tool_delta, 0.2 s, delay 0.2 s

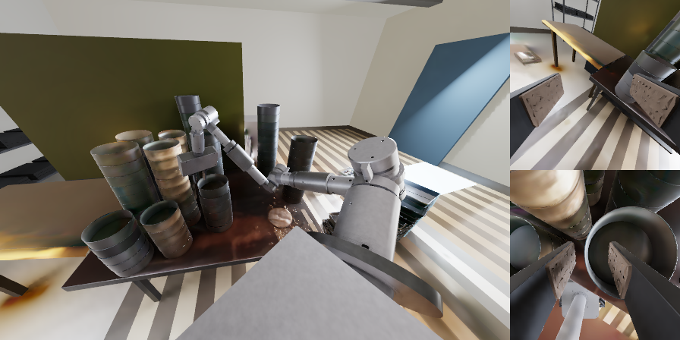R -260 397 550, -24 94 26, 76 2 65, 36. L -598 485 -22, -59 38 72, 65 -31 70, 78. Base. Head -40 32. Camera 747, 0 54 84, 100 -1 0

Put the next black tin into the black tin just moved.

R498582450496501509501 L500500500500500500500 B500500501
